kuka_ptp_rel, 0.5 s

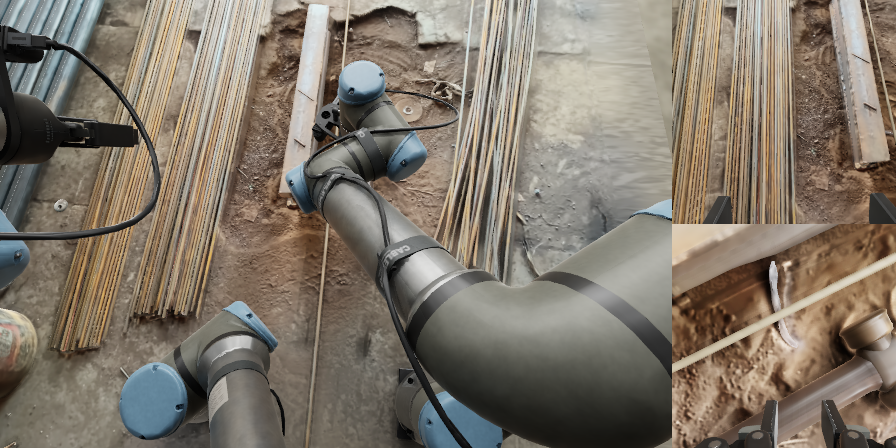R joints -55 -107 -110 -54 90 -30, 513 -57 73, 0 0 -100, 90 -43 0, 32. L joints -46 -53 -111 -86 71 41, 374 303 419, 48 -2 -88, -1 -100 2, 88. Camera 137 -55 848, 29 5 -96, 8 -100 -2

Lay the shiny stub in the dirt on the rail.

R: PTP_REL {A1 -6.49, A2 10.25, A3 -21.69, A4 11.36, A5 -0.23, A6 -7.73}
R: GRIP(31.8)
